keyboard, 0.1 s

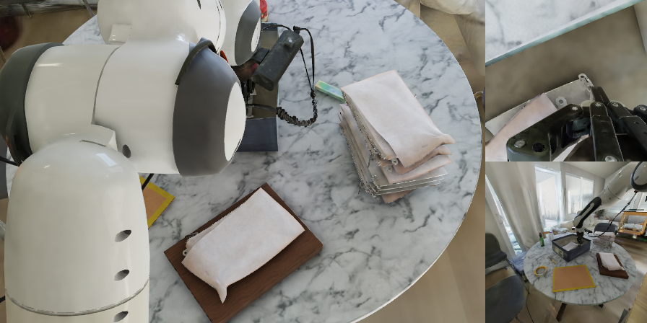R -72 822 679, -3 100 -6, -46 -7 -89, 1. Camera 869, -7 83 55, 100 9 0

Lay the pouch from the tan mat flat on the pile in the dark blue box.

> d1 s2 z13
